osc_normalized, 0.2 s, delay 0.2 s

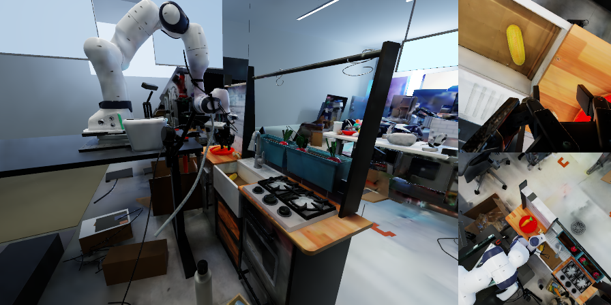R 538 -53 191, 9 4 -99, -50 87 -1, 52. Camera 147 -1038 488, 37 88 -29, 92 -39 0

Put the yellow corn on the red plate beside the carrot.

[0.009, -0.147, -0.107, -0.006, 0.012, 0.066, -0.18]
